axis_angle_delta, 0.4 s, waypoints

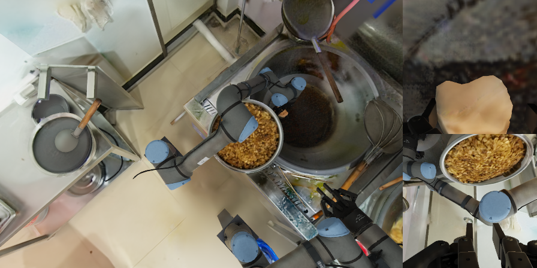R 359 -274 489, 18 83 -53, -98 21 0, 24. L 736 12 -132, -19 -16 -97, 98 -10 -17, 87. Camera 60 48 1380, 13 14 -98, 73 -69 0

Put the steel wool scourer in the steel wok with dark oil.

right position: 0.0 0.0 0.1; rotation: -0.10 -0.28 0.96 0.8; gripper: 2.4
left position: -0.8 2.1 9.0; rotation: -0.32 -0.70 -0.64 0.1; gripper: 8.8
